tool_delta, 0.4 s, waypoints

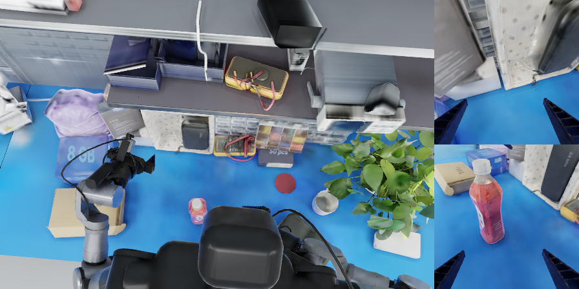R 76 1167 230, -76 40 51, 55 0 83, 103. L -270 1128 473, 26 59 77, 94 4 -35, 103. Camera 1320, 1 91 40, 100 -1 0

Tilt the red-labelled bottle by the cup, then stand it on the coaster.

R504465629516498494500
